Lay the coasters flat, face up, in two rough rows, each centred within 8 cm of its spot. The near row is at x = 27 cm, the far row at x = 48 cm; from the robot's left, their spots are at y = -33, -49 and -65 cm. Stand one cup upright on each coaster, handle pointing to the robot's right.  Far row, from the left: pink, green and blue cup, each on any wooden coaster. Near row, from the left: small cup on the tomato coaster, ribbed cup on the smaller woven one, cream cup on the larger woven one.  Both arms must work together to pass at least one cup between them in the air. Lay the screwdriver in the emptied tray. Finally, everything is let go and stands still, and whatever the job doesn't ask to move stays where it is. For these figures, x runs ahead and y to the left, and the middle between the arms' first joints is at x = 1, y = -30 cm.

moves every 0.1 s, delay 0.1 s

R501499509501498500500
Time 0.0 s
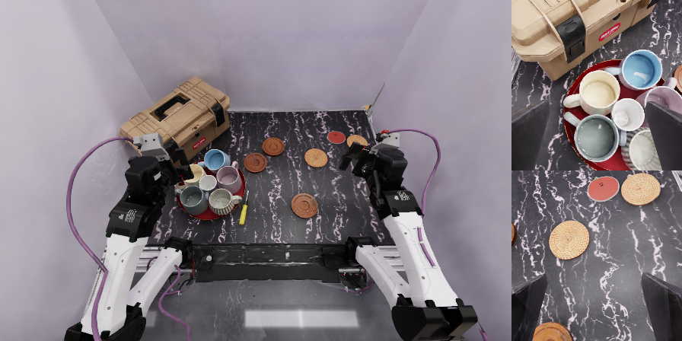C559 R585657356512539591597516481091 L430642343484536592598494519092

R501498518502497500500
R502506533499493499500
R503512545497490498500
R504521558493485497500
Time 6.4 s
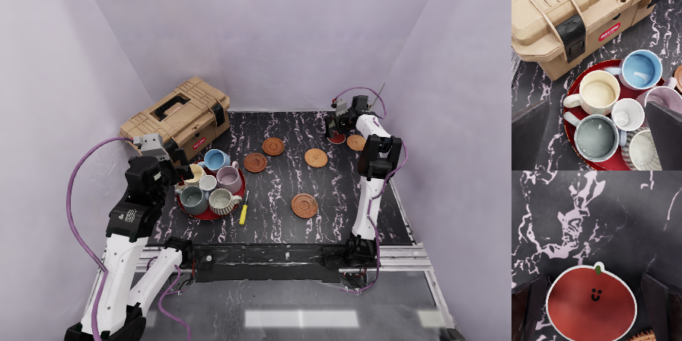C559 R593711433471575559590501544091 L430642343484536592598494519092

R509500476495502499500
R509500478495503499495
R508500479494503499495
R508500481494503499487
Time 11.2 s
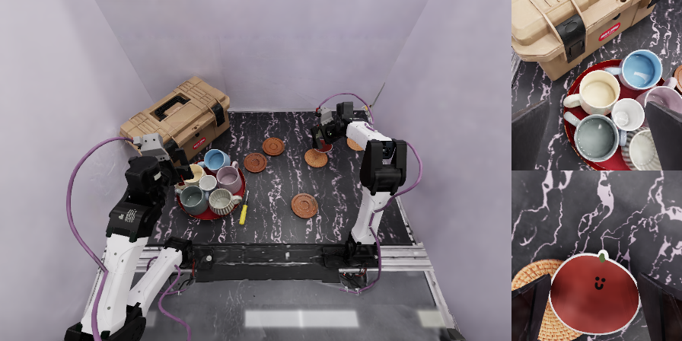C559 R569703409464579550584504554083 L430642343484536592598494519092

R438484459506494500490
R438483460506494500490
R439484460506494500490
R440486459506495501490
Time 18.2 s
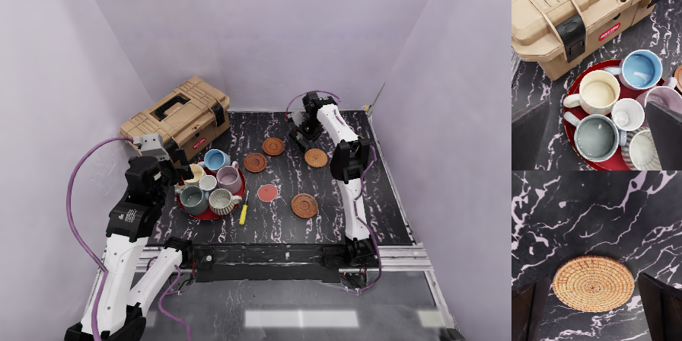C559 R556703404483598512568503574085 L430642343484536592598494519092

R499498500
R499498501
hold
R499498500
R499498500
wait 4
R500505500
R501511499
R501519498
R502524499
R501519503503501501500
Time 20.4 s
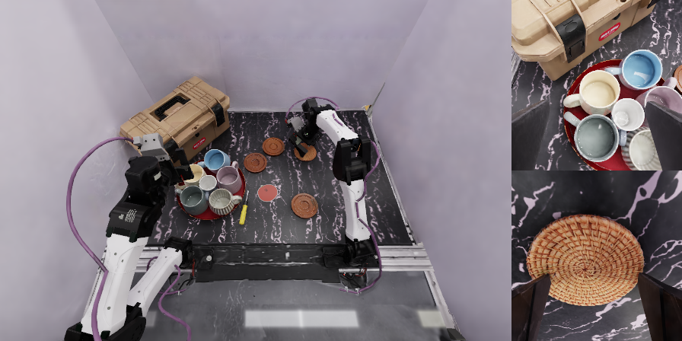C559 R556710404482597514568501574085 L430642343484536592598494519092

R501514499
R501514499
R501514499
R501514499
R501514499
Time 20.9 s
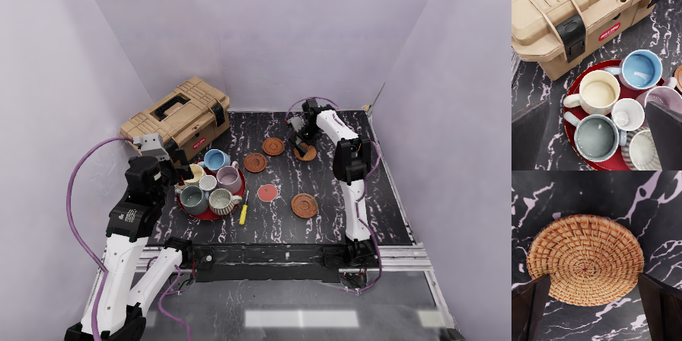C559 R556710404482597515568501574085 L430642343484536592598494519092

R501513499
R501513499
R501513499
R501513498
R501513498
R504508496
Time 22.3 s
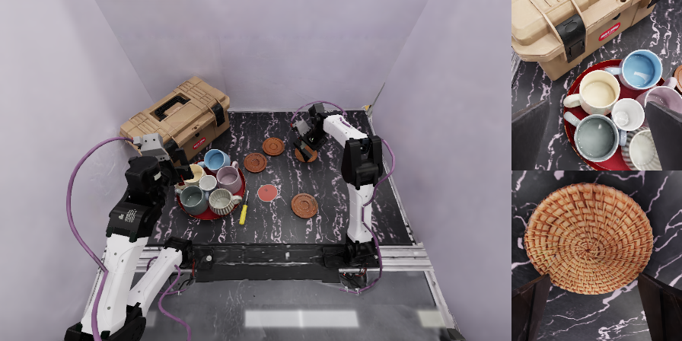C559 R560710397480597516569502572085 L430642343484536592598494519092

R515502470497498497500
R513497474
R514497473
R515498473
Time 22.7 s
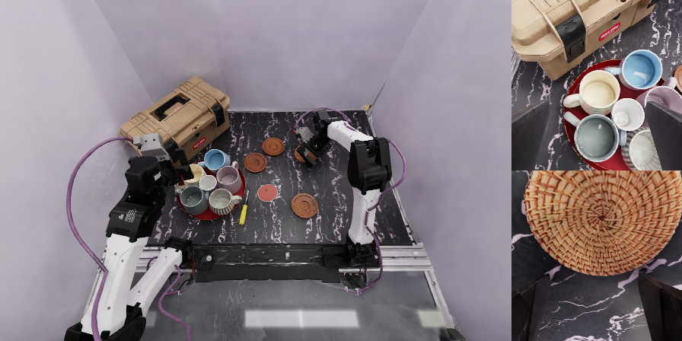C559 R564712388481597515568502573085 L430642343484536592598494519092

R515498473
R514498473
R514498473
R514498473
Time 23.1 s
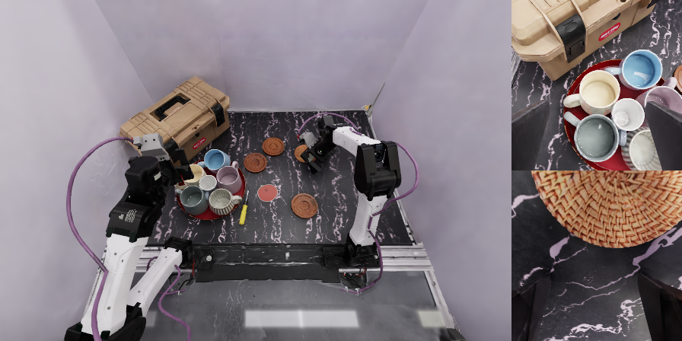C559 R568712380481597515569502573085 L430642343484536592598494519092

R514498473
R513499473
R513499473
R513499473
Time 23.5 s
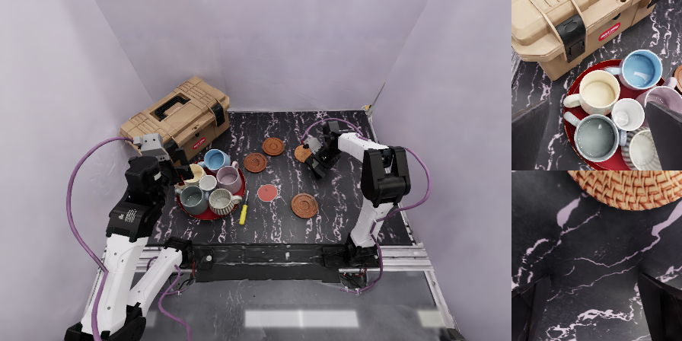C559 R571712374482597515569501573085 L430642343484536592598494519092

R513499472
R512499472
R512500471
R511500472497499499500
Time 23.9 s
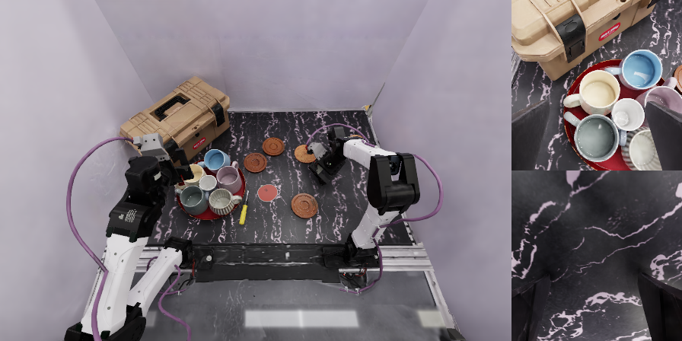C559 R575712366482597516569501572085 L430642343484536592598494519092

R512500472497499500500
R510500475497499500500
R509500478497498500500
R505500484497498499500
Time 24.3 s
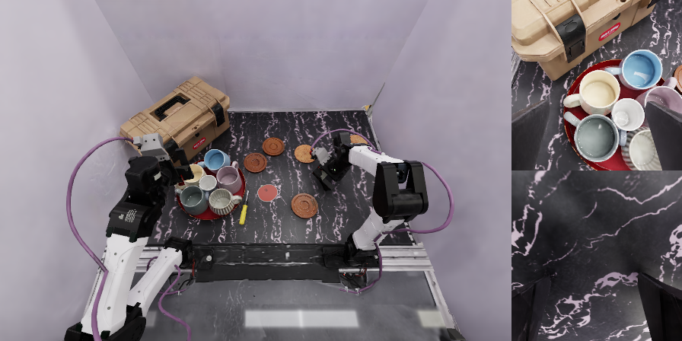C559 R577712360482597516569501572085 L430642343484536592598494519092

R503500489497498499500
R501500492497498499500
R501500492497499499500
R501500492497499499500
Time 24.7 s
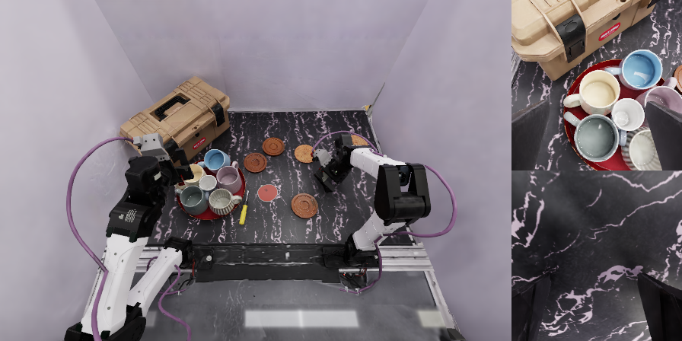C559 R578712359482597516569501572085 L430642343484536592598494519092

R501500492497499499500
R501500493497499499500
R501500493497499499500
R501500493497499499500
R501500495
R501500496
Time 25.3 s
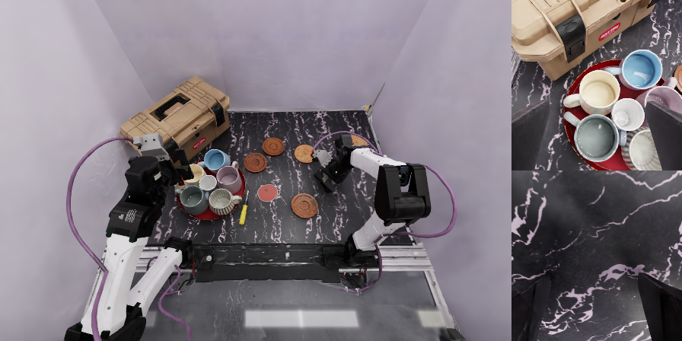C559 R578712358482597516568501573085 L430642343484536592598494519092

R501500498
hold
hold
hold
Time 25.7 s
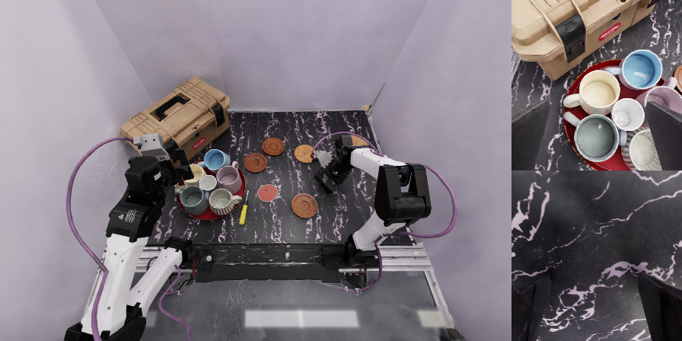C559 R578712357482597514568502573085 L430642343484536592598494519092

hold
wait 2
R497494505
R493489508
R491474511
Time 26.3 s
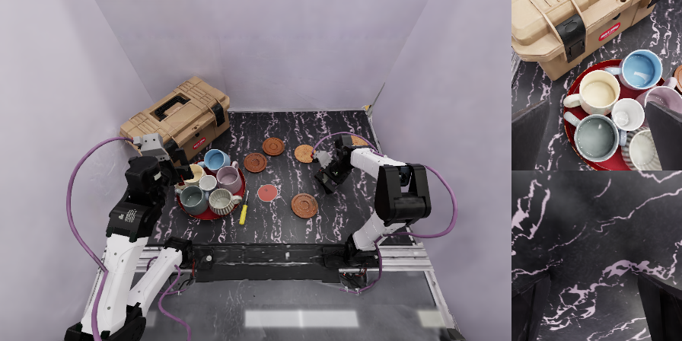C559 R579712356483598512568503573085 L430642343484536592598494519092

R489460518
R487452523504501501500
R487451523504501502500
R481466533504504502500
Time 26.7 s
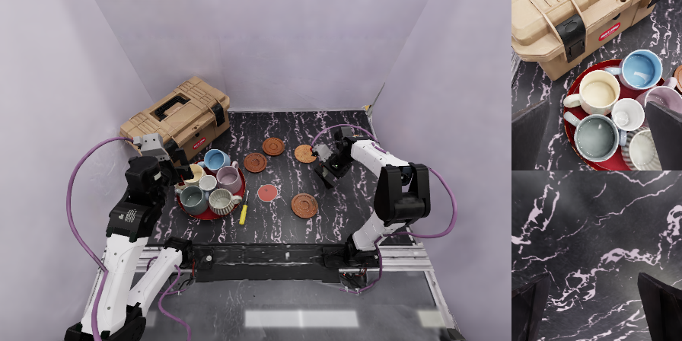C559 R577702360483598512569503573085 L430642343484536592598494519092

R475480544505505503500
R467497558504508504500
R462508567503510504500
R459509576505512505500
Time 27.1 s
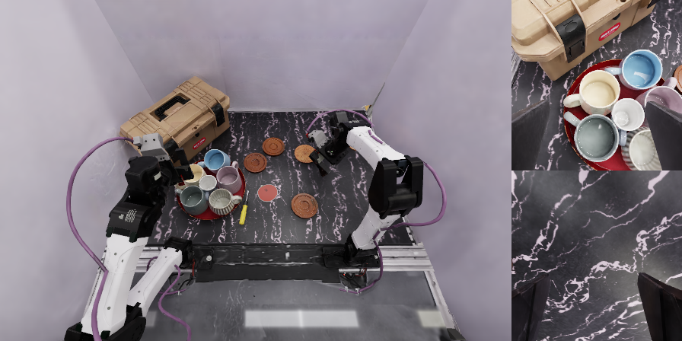C559 R570696372482597515572502570085 L430642343484536592598494519092

R457507581507513505500
R458504580508513505500
R459503578508513505500
R465504565507512504500
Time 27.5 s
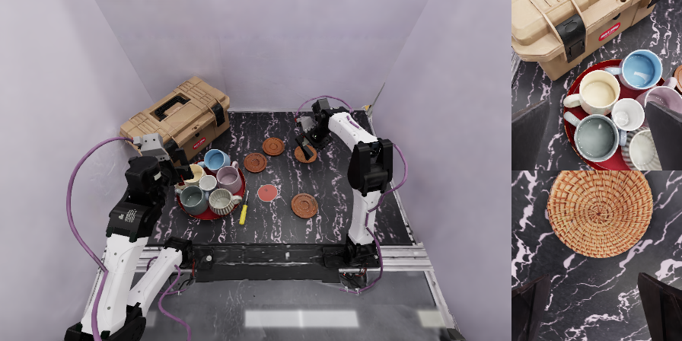C559 R557700398480596522579503561085 L430642343484536592598494519092

R470504554506510503500
R478503536504508502500
R483500527503505502500
R489499516503503502500
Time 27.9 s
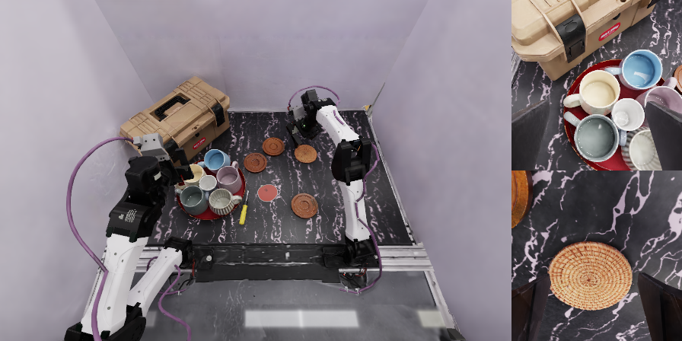C559 R550702411480595526584503554085 L430642343484536592598494519092

R492498510503502501500
R493498507503501501500
R493498508503500501500
R493498509504500501500
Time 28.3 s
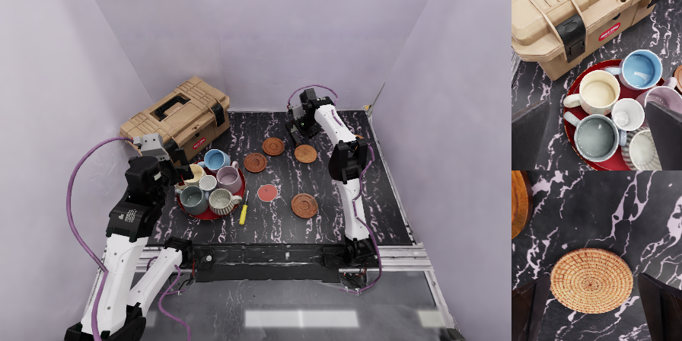C559 R550702411481595525585503553085 L430642343484536592598494519092

R492497510505500501500
R493499510504500501500
R494499510504500501500
R496499509504500501500
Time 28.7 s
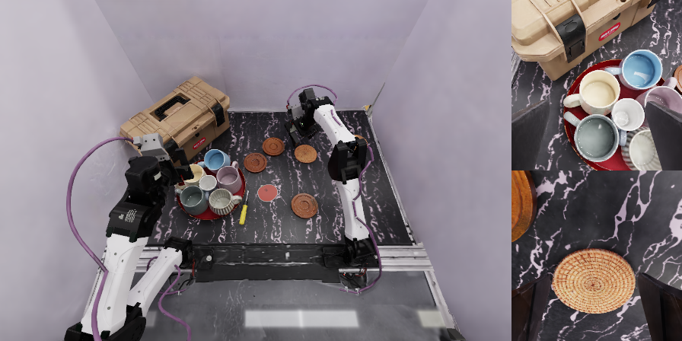C559 R548701412480594526585503553085 L430642343484536592598494519092

R499500506
R501500504
hold
R502501498
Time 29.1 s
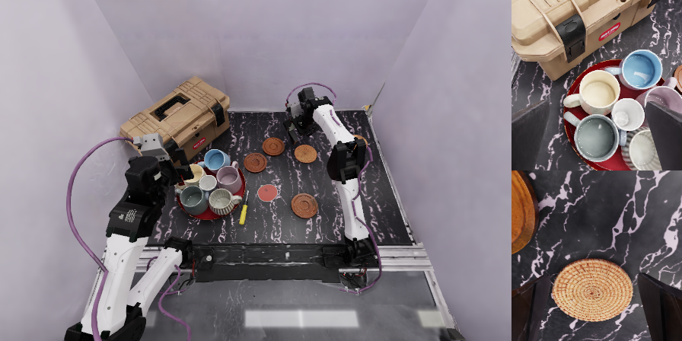C559 R547701414480593530585502553085 L430642343484536592598494519092

R502501497
R502502497
R502500498
R501497499
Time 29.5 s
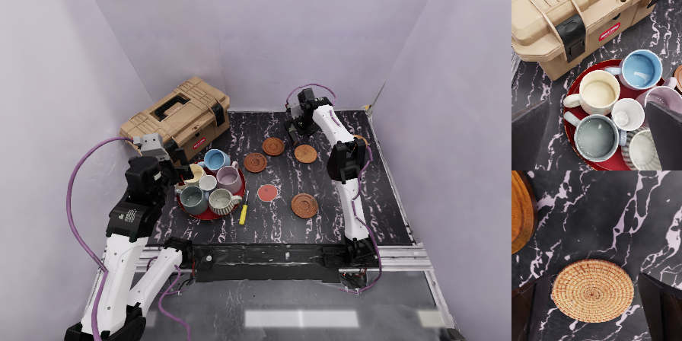C559 R547702413480594529585502553085 L430642343484536592598494519092

R501497500
R501496500
R501497500
R500503499
R500509498
R499518498500499500500
R498518500
R497507506505499502500
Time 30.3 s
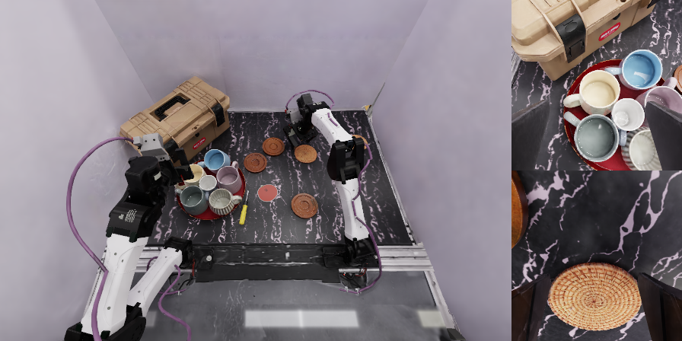C559 R548710411481595524585504553085 L430642343484536592598494519092

R497501508506499502500
R497500509506499502500
R497502507504499501500
R498504505503499501500
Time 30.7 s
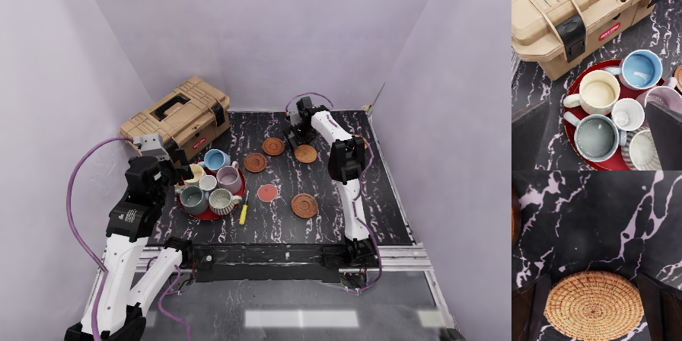C559 R548712411481594527585502553084 L430642343484536592598494519092

R498506504
R498506502
R498506502
R498506501
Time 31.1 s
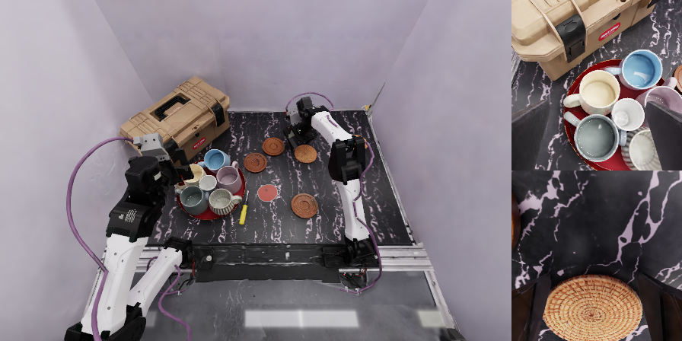C559 R548712412481594528585501553084 L430642343484536592598494519092

R498506501
R499506500
R498506500
R498506500
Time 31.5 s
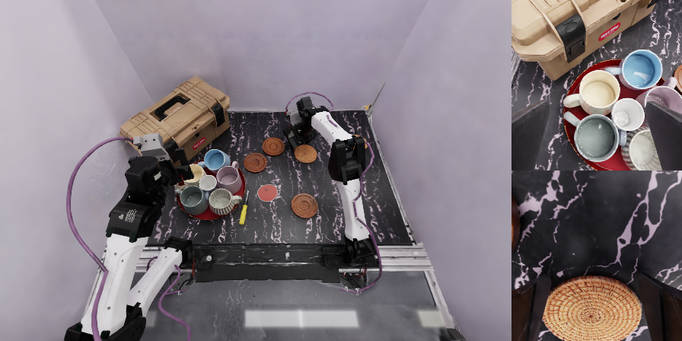C559 R548712412481594529585501553084 L430642343484536592598494519092

R499506500
R499506499
R499506499
R499505499
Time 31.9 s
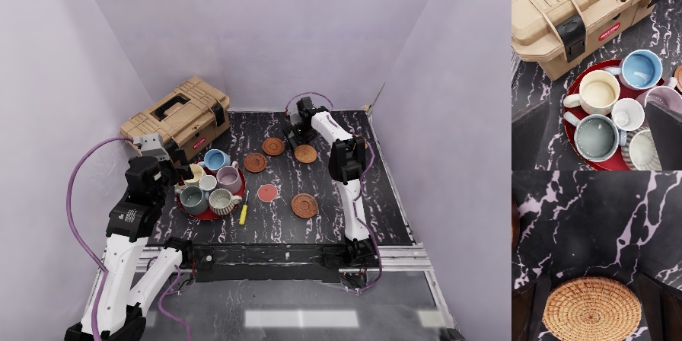C559 R548712413481594529585501553084 L430642343484536592598494519092

R499505499
R499505499
R501500496
R503494492
R507494486
R510495479
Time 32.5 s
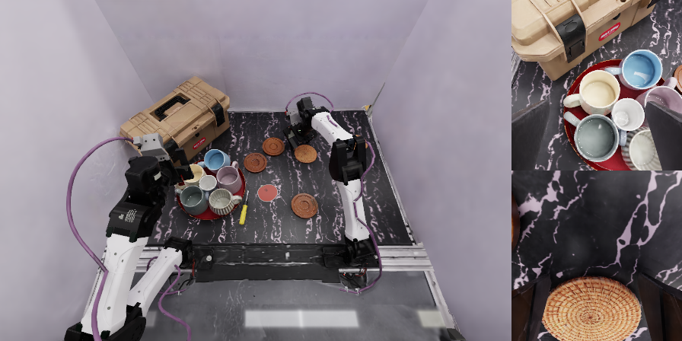C559 R548712413480593531585501553084 L430642343484536592598494519092

R514495473
R515495471497500500500
R518496472497501500500
R519495472497501500500
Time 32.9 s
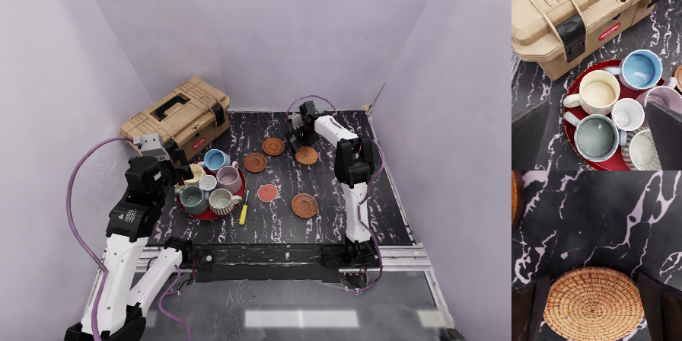C559 R550712407479593531584501555084 L430642343484536592598494519092

R520496472497501499500
R520496472497501499500
R520496472497502499500
R520496472497502499500
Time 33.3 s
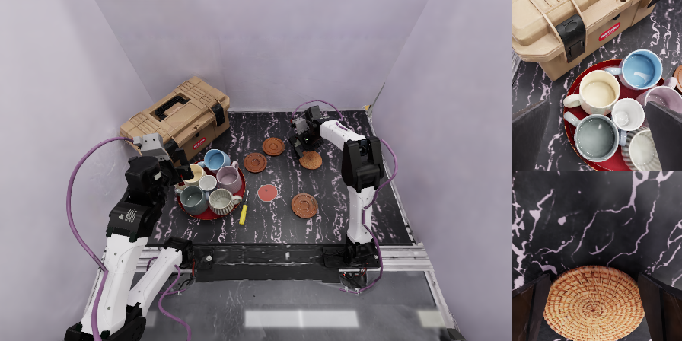C559 R554712400479593531583501555084 L430642343484536592598494519092

R521496472496502499500
R521496472496501499500
R520496472496501499500
R520496471497501499500
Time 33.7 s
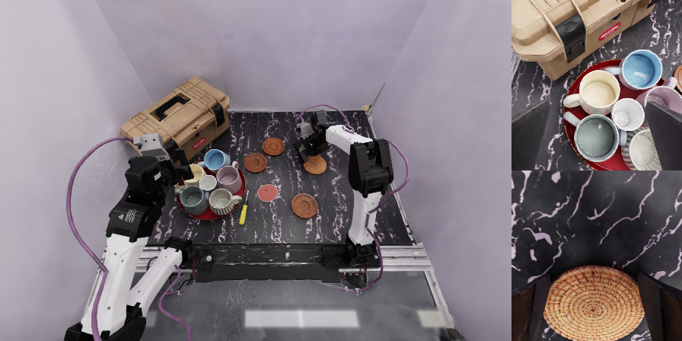C559 R559712393479593531584501555085 L430642343484536592598494519092

R520496471497501499500
R519496471497501500500
R519496472497501500500
R518496473497501500500
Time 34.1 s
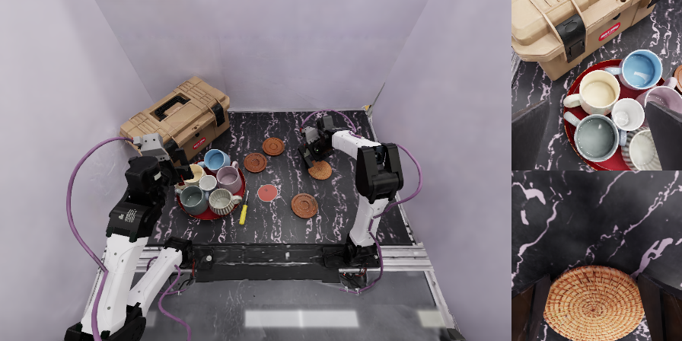C559 R563712386479593531584501555085 L430642343484536592598494519092

R518497472497501499500
R518497472497501499500
R518497471497501499500
R518498471496501499500
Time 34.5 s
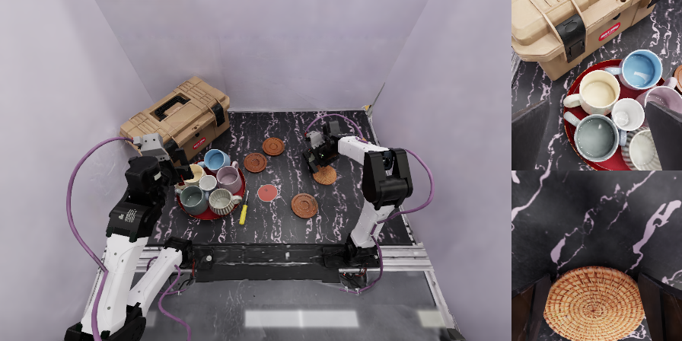C559 R568712379479592532584501555085 L430642343484536592598494519092

R518498471496501499500
R518498471496501499500
R518498471496501500500
R518498470496501499500
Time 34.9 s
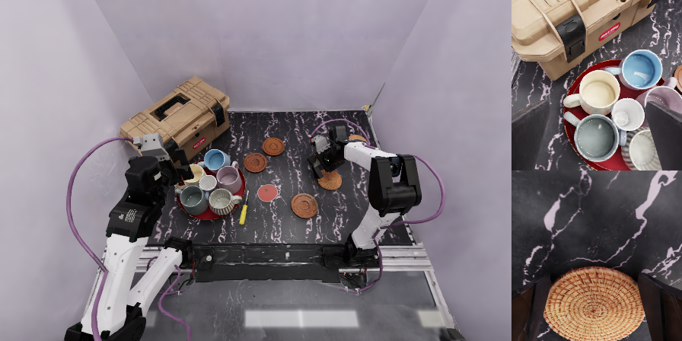C559 R571712374479592532584501554085 L430642343484536592598494519092

R517499470496501499500
R517499470496501499500
R517499470496500500500
R517499470496500500500
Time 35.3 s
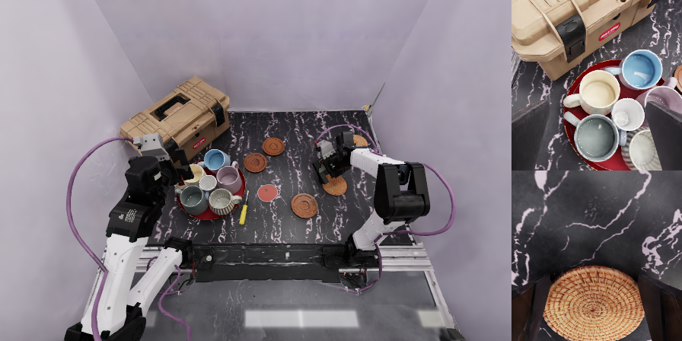C559 R576712367479592532584501554085 L430642343484536592598494519092

R514499472496500499500
R511500475496500499500
R507499481495500499500
R505499486495500499500
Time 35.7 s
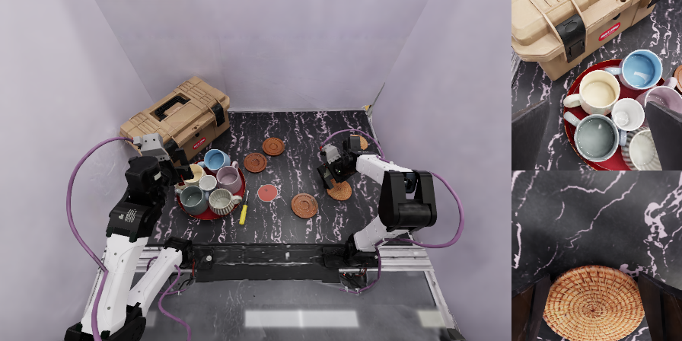C559 R579711362479592533584500554085 L430642343484536592598494519092

R504499488495500499500
R504499488495500499500
R504499488495501499500
R504499488495501499500
R503499489495501499500
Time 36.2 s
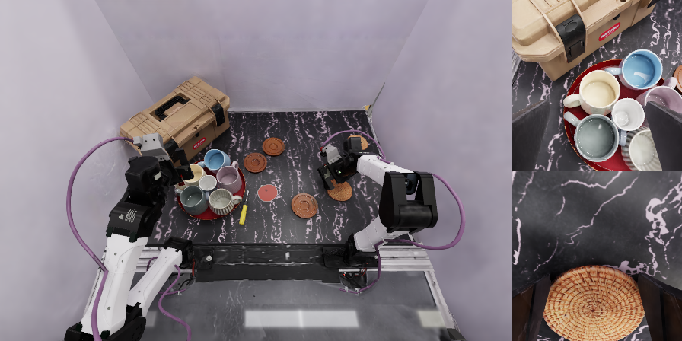C559 R580711361478592532584501555085 L430642343484536592598494519092

R503499490496501499500
R502499493497501500500
R501499497
R501499500
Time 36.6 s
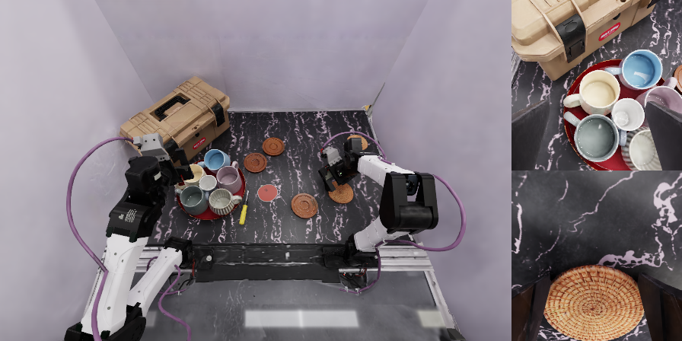C559 R581711359479593529584502554085 L430642343484536592598494519092

hold
R500499502
R500499502
R500499502
R500499502
R500499502
R500499502
R500499502
R499499503
R499500503
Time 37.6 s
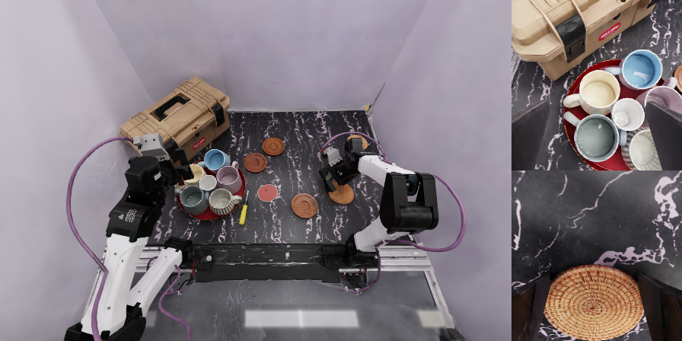C559 R581711358479594528584503554085 L430642343484536592598494519092

R499500503
R496495507
R494490510
R492475514
R492464516
R490457510501500499500
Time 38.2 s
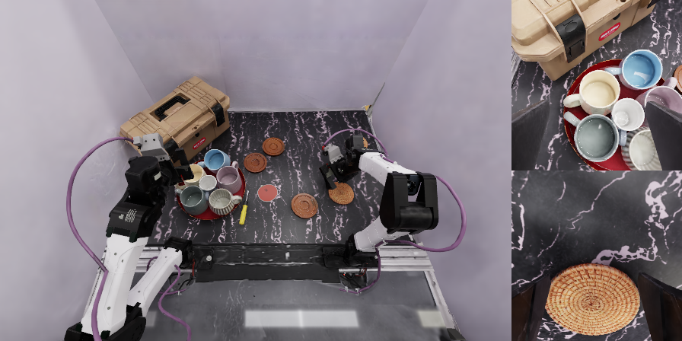C559 R581707360479594528585503552085 L430642343484536592598494519092

R488455502
R480472484497502497500
R472487472495505496500
R461503458493508495483
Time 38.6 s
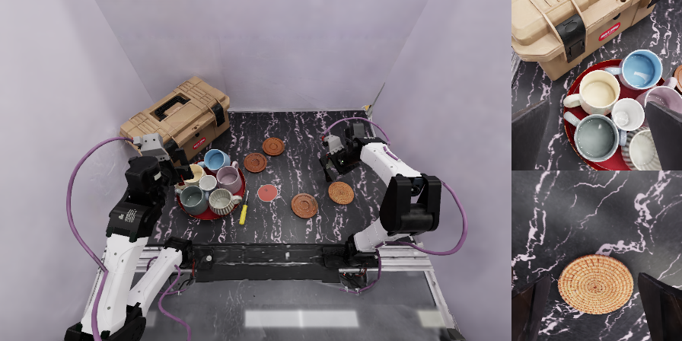C559 R577696362480594528586503551085 L430642343484536592598494519092

R456516448491512494483
R460522447490514494473
R465519454492515494484
R476513469496514496475
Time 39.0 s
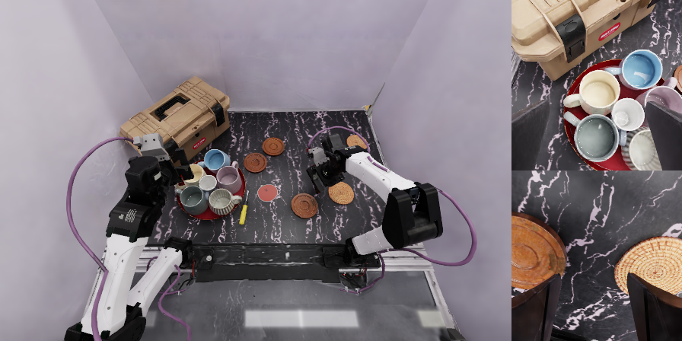C559 R563700346486597518588504547059 L430642343484536592598494519092

R483510478498512496485
R492506488500509497489
R497503494501506498500
R500503497502503498500
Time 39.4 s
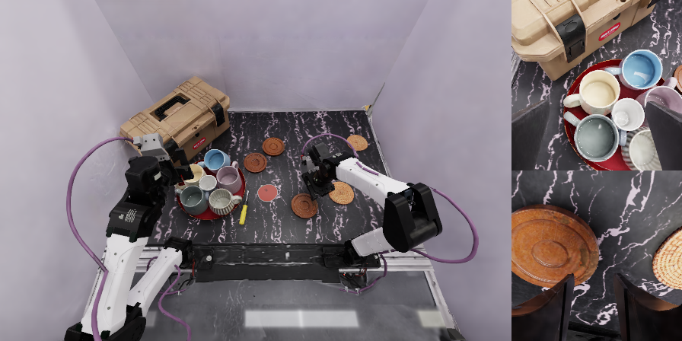C559 R557702340491598515593503537039 L430642343484536592598494519092

R501503497
R501503498
R501502498
hold
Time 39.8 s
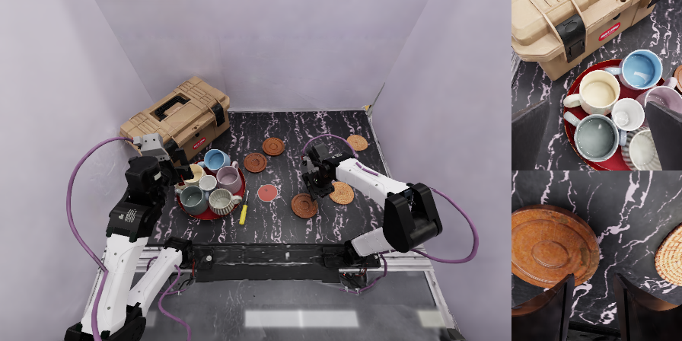C559 R557702339492599515594502535039 L430642343484536592598494519092

hold
R499500503
R499500503
R499500503
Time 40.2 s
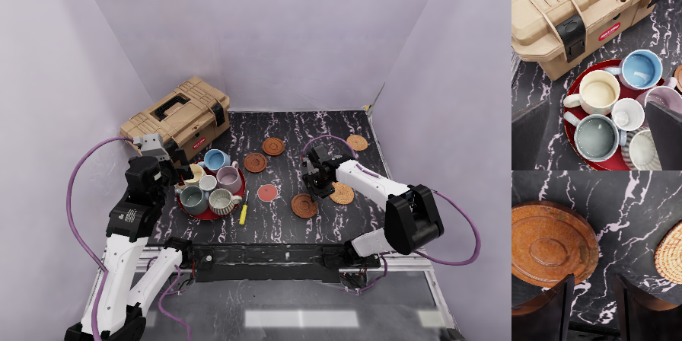C559 R558703339493598516593501536039 L430642343484536592598494519092

R499500502
hold
hold
hold
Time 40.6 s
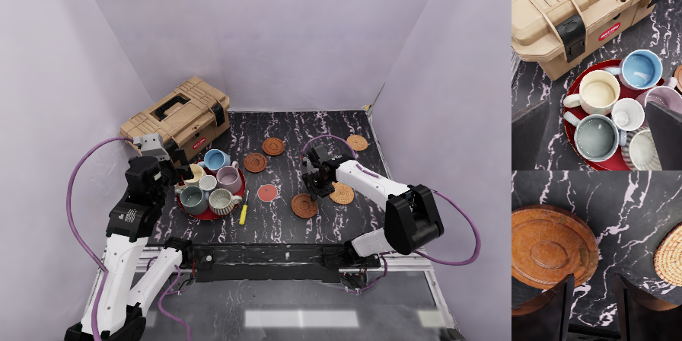C559 R557703339493598517593501536039 L430642343484536592598494519092

hold
R499505499
R498510499
R498517499
R498522500
R498521501
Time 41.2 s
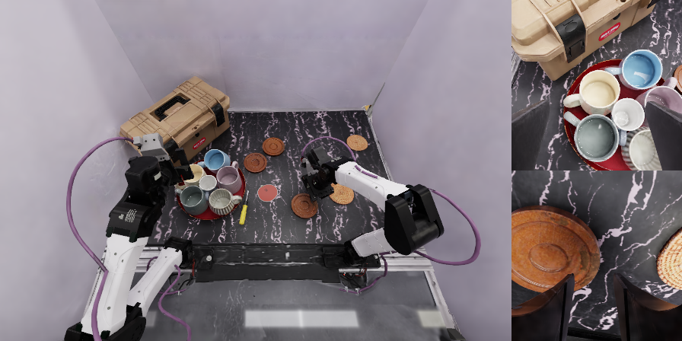C559 R557705339492598518593501536039 L430642343484536592598494519092

R498518502
R498514502
R498511502
R499510501
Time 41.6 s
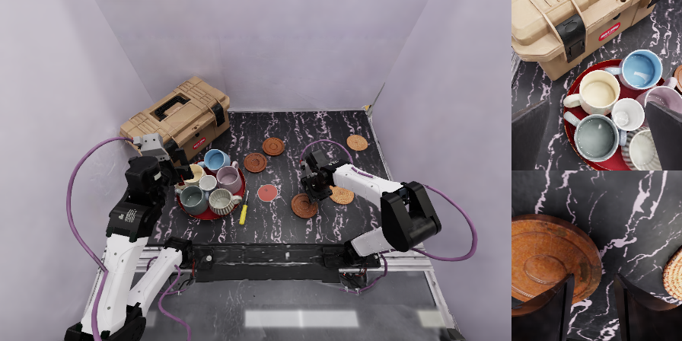C559 R557709339492598518593501537039 L430642343484536592598494519092

R500508500
R500507499
R501505499
R501506498497501500493
